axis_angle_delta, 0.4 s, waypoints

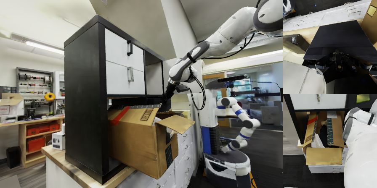R 715 -310 334, 54 -24 -81, 25 96 -12, 1. Camera 367 522 356, 57 -82 6, -82 -57 -5

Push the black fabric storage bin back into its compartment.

position: 2.0 -0.7 0.1; rotation: 0.86 -0.50 0.00 0.9; gripper: 0.0
